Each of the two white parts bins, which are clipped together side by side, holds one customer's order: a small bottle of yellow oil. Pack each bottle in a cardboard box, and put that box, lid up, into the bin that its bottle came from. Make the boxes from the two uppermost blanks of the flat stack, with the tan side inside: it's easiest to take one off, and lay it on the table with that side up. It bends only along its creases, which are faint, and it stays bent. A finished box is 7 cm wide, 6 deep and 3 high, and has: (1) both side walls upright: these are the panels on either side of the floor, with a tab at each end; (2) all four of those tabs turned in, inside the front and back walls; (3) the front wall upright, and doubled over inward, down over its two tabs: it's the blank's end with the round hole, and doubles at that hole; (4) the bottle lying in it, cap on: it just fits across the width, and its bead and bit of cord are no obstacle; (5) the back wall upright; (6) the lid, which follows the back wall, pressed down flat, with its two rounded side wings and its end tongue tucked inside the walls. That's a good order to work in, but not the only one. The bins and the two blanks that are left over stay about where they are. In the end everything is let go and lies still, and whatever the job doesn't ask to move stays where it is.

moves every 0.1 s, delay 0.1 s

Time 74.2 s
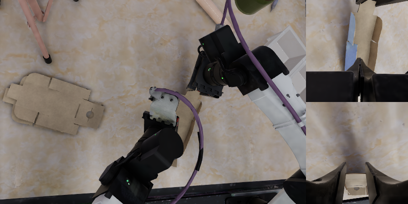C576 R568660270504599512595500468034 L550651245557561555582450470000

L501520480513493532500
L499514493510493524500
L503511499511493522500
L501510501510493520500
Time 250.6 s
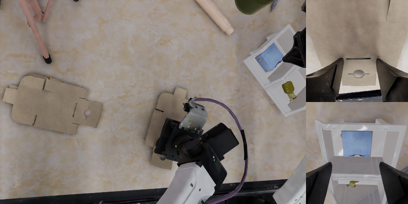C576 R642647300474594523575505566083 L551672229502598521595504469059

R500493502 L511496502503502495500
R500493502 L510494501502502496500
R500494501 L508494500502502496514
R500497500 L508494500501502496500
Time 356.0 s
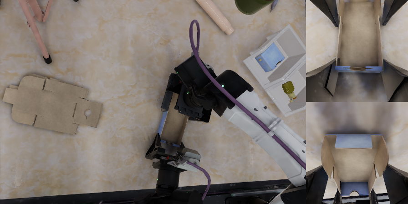C576 R560674253499600498596500471087 L553672234527536589596502471072

L498499499
L498499499
L498501499
R500499500500500500493 L498502499
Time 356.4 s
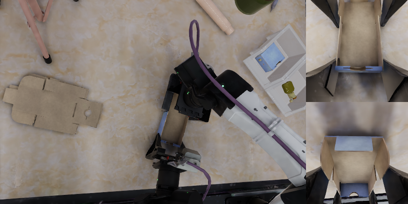C576 R560674253499600498596500471085 L553671234527535590596501471072

R500499500500500500493 L499502500
R500499500500500500495
hold
hold
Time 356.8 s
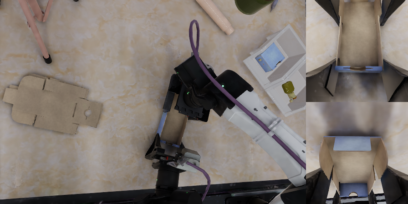C576 R560674253499600498596500471079 L553671234527535590596501471072

hold
R500499500500500500493
R500499501500500500493
R500499501500500500495
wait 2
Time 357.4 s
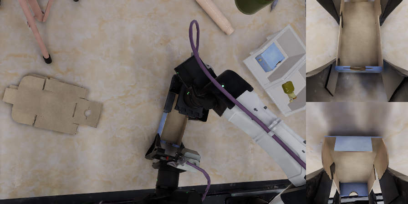C576 R560673253499600498596500471073 L553671234527536589595501470072

hold
hold
hold
hold
hold
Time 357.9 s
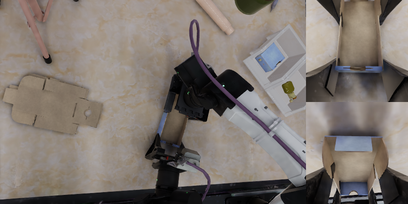C576 R560673253499600498596500471073 L553671234527536589595501470072

hold
R499501501
R498501501
R498501501
R498502500
R499504499
R499504499
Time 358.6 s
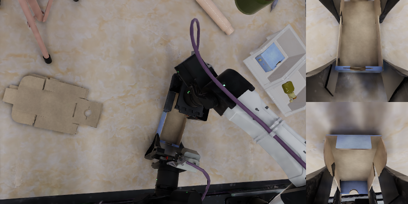C576 R559672253499600498596501471073 L553671234527536589596502471072

R499504499
R499504499
R499503499
R499502500
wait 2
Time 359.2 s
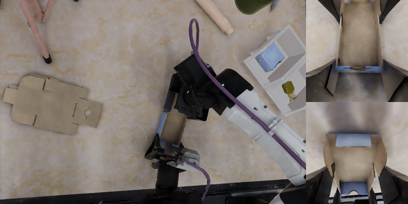C576 R559673253499600498596500471073 L553671234527536589596502471072

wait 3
R499500501
R497500501
R498500501
hold
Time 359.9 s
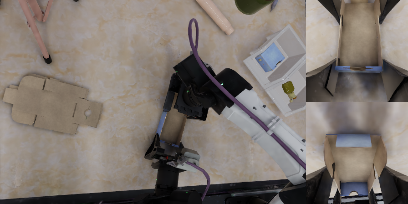C576 R559673254499600498596500471073 L553671234526536589596502471072

hold
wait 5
R498499500
R497499500
R496499501
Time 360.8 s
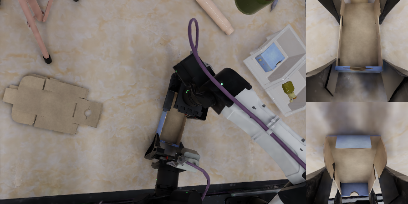C576 R559673254500600498596500471073 L553671234526536590596502471072

R495500501
R497501500
R498502499
R499501499
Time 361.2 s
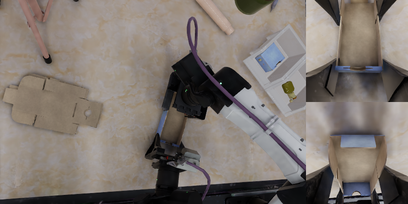C576 R558673254500600498596500471073 L553671234527535590596502471072

hold
R499501499
R499501499
R499501499
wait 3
R499501500500500500511
R499501500500500500511
R499501500500500500509
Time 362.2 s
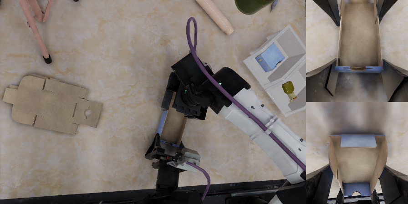C576 R558673254500600498596500471079 L553671234527535590596502471072

hold
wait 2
R500496498505501499500
R500493494509501498500
R499488489516501495500
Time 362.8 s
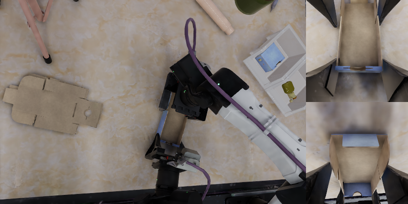C576 R558674253501600498596499471083 L553671234527536590596502471072

R499479486522501494500
R499479492520501496500
R500482502515502499500
R503488511510503500500
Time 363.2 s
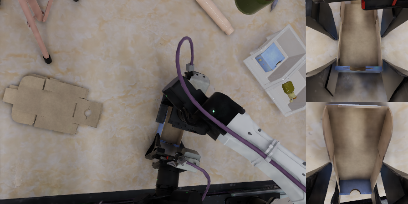C576 R556672246505599511596498473083 L553671234527536590596502471072

R507494511507504499500
R507494508505503500500
R507494507504502500500
R506494505503502500500
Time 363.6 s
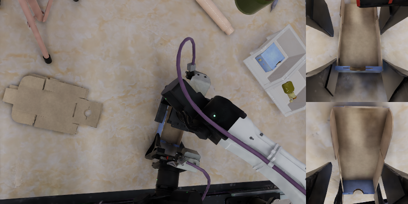C576 R556671248506599516596499471083 L553671234527536590596502471072

R505493504503501500500
R502494502
R501497500
hold
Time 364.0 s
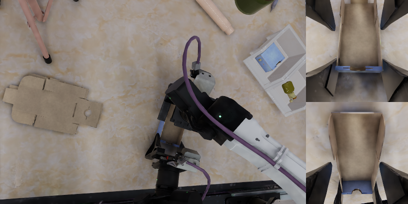C576 R557669249506598518595500470083 L553671234527536590596502471072

R500502499
R500502498
R500502498
R500502498
R500502499
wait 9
R501501501
R502501502
R502501502
R502501502
R502501502499500500490
R502501502499500500490
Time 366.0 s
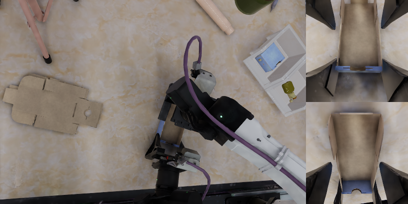C576 R557669249506598519595500470082 L553671234527536589596502471071

R501501501499500500492
hold
hold
hold
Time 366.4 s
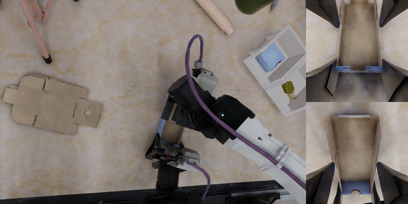C576 R558669250506598519595500469074 L553671234527536589596502471071

R499501499500500500487
R499501500500500500487
R499500500500500500491
hold
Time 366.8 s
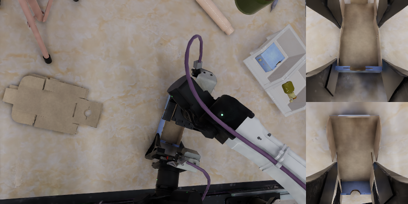C576 R558669250506598518595500469062 L553671234527536589596502471071

hold
hold
R499499500500500500487
R499499500500500500487
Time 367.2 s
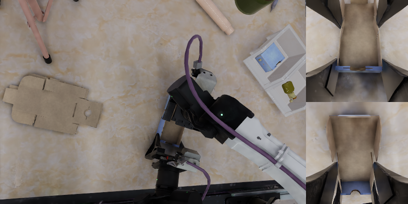C576 R558669250506598518595499469060 L553671234527536589596502471071

R499499500500500501491
hold
hold
hold
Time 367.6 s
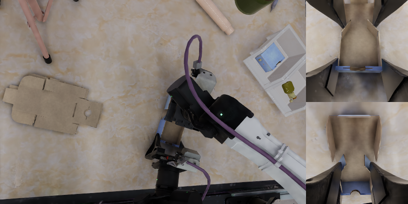C576 R558670250506598518595499469050 L553671234527536589596502471071

R499499500500500500487
R499499500501500500487
R499499501501500500491
hold
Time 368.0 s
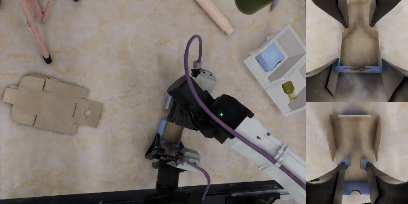C576 R558669250506598518595499470038 L553671234527536589596502471071

hold
hold
R500499501501500500495
R500499501501500500495
hold
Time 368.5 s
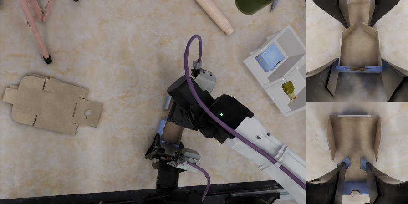C576 R558669250506598518595499470035 L553671234527536589596502471071

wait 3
R500500500
R500500499
R499502496
R499504494
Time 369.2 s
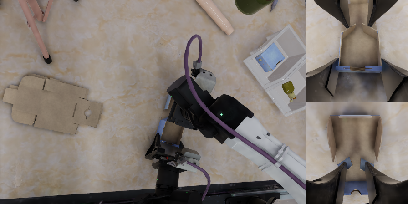C576 R558669250506598518595500469033 L553671234527536589596502471071

R499504492
R500504492
R501502493
R502501494
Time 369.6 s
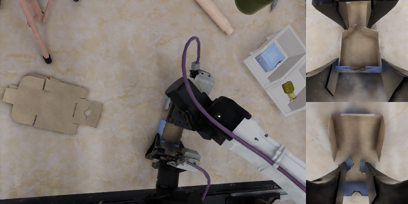C576 R557670249506598519595500470033 L553671234527536589596502471071

R502501494
R502500494
R502500494
R502499495
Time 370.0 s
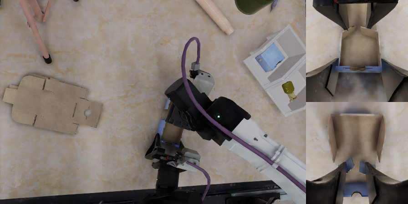C576 R557671249506598519595500470033 L553671234527536589596502471071

R502498496
R501498498
R501498499
hold
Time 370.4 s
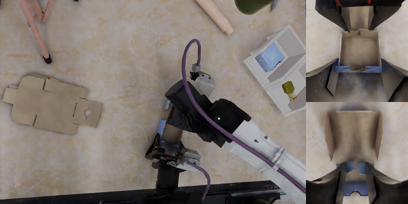C576 R557671248506598519595500469033 L553671234527536589596502471071

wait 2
R501497503499500500493
R502495507499500500493
R503487512492500503495
R503479518485499505500
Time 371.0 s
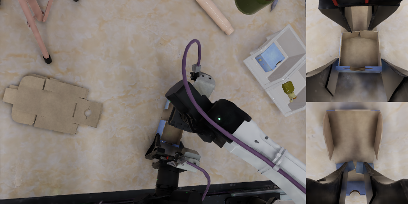C576 R557670248506598518595499469027 L553671234527536589596502471071

R505480525482499507500
R511491523479499505500
R516506519479497501504
R516511520481496500500
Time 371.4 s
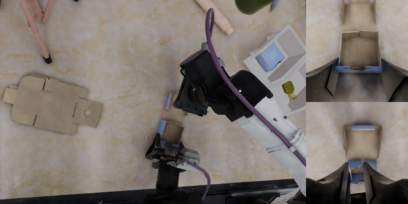C576 R558661259499600510594504467027 L553671234527536589596502471071

R512512514486496500500
R512512512484496502514
R511512510481497504514
R507511510484497504510
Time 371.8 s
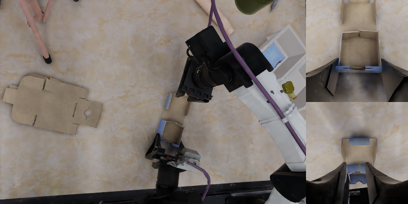C576 R560662266498600499595502468039 L553671234527536589596502471071

R509514502485498503500
R510512492485498501500
R505508493489498501500
R503510496492498501500
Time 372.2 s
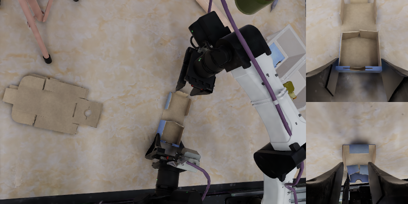C576 R562663270496599490595501468043 L553671234527536589596502471071

R505517493492499500500
R505522494493499500500
R504525496494499501500
R503521499496499502500
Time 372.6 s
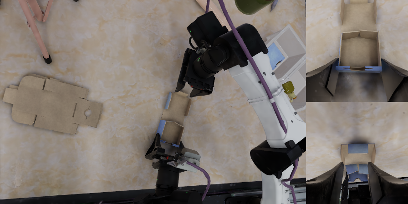C576 R562665268497599486595498469043 L553671234527536589596502471071

R500515504499500503500
R499512506500500504500
R499511506500500504500
R500511504500500503500
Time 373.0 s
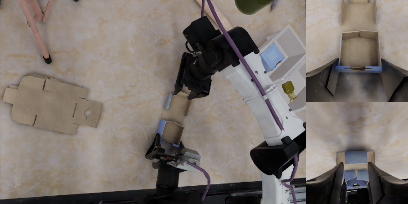C576 R563670267498599483595497470043 L553671234527536589596502471071

R500509504500500503500
R501506504500500503500
R500502505501500504500
R500500505501500504500
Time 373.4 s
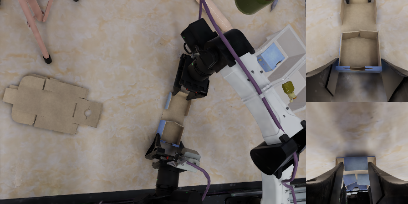C576 R563672267498598483595496470043 L553671234527536589596502471071

R501499505500500503500
R500497505501500504500
R500496505501500504500
R500496505501500503500
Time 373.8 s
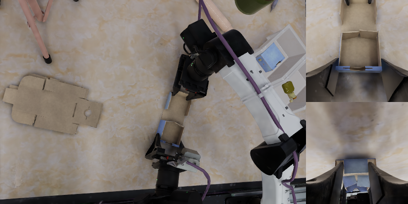C576 R563673267498598482595497470043 L553671234527536589596502471071

R500496504
R499497502
R498497502
R499498501
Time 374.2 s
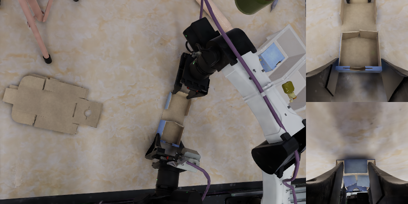C576 R563673268496598483595499469043 L553671234527536589596502471071

R499498501
hold
hold
R501501498
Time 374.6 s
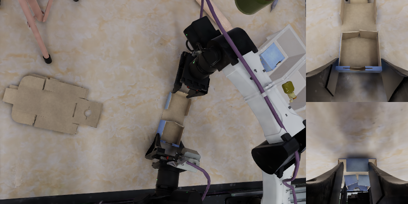C576 R563672268495599484595500470043 L553671234527536589596502471071

R501501498
R501502498
R501502496
R501503494
R501504494
R501504495
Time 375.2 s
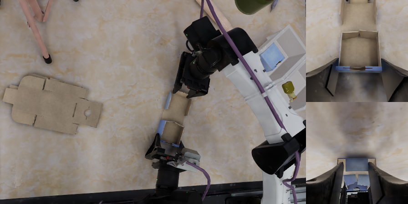C576 R563672267495598483595499470043 L553671234527536590596502471071

R498502499501499500488
R498502500501499501488
R498502500501499501491
hold
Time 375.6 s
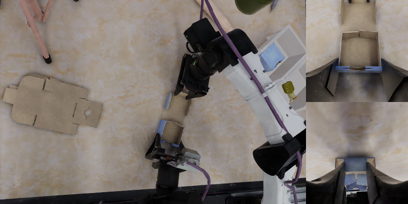C576 R563673267495598482595499470035 L553671234527536589596502471071

hold
hold
R500501500500500500489
hold
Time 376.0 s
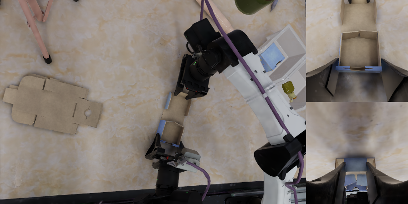C576 R563673267495598483595500470035 L553671234527536589596502471071

hold
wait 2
R500500500506500498490
R500499499512500496490
R500499500519500494490
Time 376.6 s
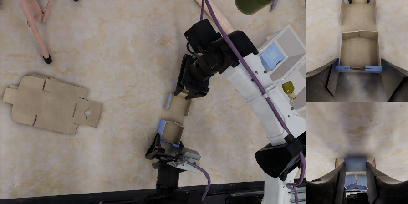C576 R563673267495599485595500469035 L553671234527536589595502470071

R499498501523499492490
R497497502525499491490 L498500501
R497498502526499490490 L498500501
R498499502526500490490
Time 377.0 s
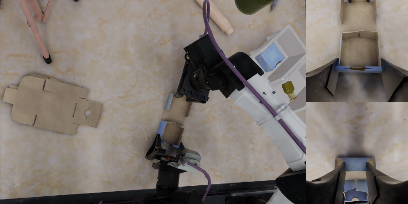C576 R564671265501600507595501469035 L553671234528536589595502470071

R498501503527500490490
R498501503523500491490
R499501503520500492490
R499501504513500494490
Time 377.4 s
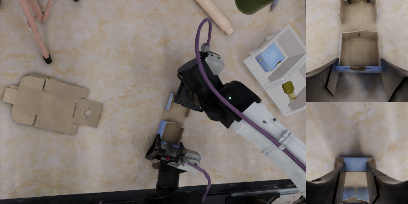C576 R563671265509594532595501470035 L553671234527536589595502470071

R500502504508500496490
R500501504504500497490
R501501502502501498490
R502501502
